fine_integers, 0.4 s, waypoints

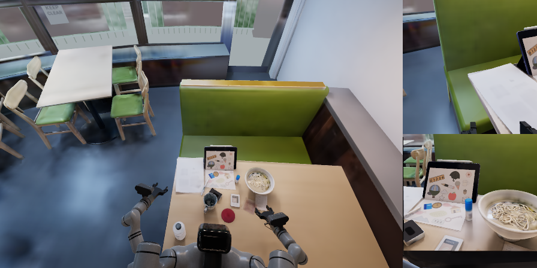R 331 -321 133, 79 22 -58, 27 -96 0, 66. L 428 320 137, 78 -22 -58, -29 -96 -2, 66. Camera -73 56 1288, 65 2 -76, 6 -100 2
33135,-32076,13321,-26608,-3612,-13788,6560,42804,32021,13727,26650,-4148,13742,6560

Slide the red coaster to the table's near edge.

33407,-30374,12186,-27513,-4588,-12391,1167,42804,32021,13727,26650,-4148,13742,6560
